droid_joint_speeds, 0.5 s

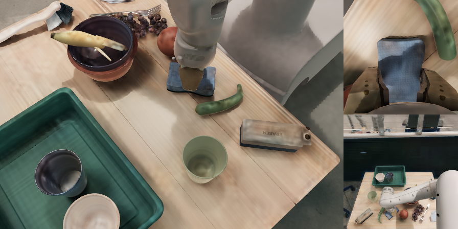R joints -6 56 69 103 -57 66 -44, 433 53 20, 0 0 -100, 78 63 0, 66. Camera 731 315 597, -30 -34 -89, -74 67 0

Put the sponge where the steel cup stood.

[0.00, 0.00, 0.00, 0.00, 0.00, 0.00, 0.00, 0.43]
